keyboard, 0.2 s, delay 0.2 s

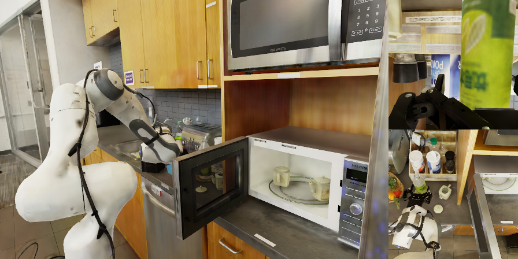R 36 384 1218, 85 24 47, -49 1 87, 86. Camera 504, -1 19 98, 100 4 0

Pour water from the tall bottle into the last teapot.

> a1
